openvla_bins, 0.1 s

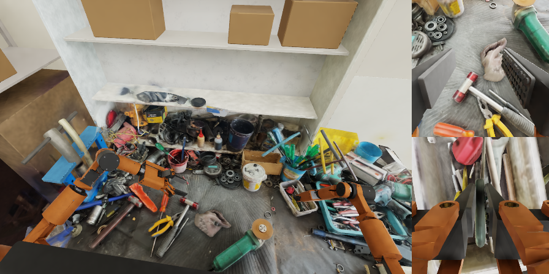R 455 305 960, -2 39 92, 100 -5 5, 8. L -91 206 798, 70 45 55, 13 68 -72, 51. Base. Head 8 44. Camera 927, 0 -72 -69

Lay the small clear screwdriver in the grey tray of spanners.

128 128 129 128 128 128 0 128 128 128 128 128 128 183 128 128 128 128 128
